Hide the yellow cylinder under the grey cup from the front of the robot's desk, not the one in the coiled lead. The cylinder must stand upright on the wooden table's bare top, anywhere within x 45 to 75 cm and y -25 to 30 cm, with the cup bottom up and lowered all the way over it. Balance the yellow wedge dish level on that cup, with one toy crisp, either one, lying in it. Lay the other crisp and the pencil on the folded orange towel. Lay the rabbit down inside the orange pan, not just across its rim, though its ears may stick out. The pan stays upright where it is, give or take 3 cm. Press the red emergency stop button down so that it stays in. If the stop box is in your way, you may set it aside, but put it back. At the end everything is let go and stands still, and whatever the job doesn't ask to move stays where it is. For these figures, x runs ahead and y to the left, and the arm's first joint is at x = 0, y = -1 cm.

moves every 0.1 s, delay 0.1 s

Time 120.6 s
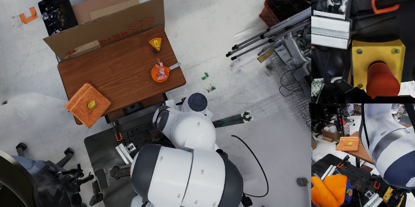C580 R538780284503600498487502599088e516619227

R499444493502542504476e536491398
R500456494503532503478
R500471494503519503488
R498485493501509502500
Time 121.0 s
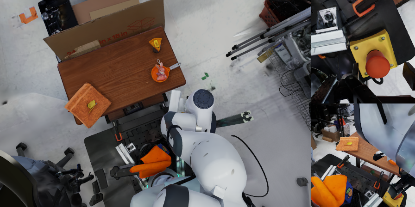C580 R538767284500600500519500598063e524617209

R498493492499504500500
R500497492
R501497493
R501497495
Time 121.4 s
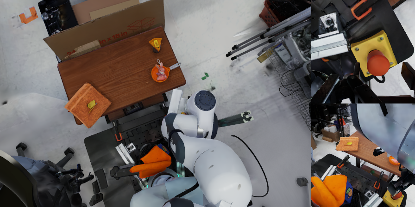C580 R537766283500600500522500598063e525617204

R501497497
R500497498
hold
hold
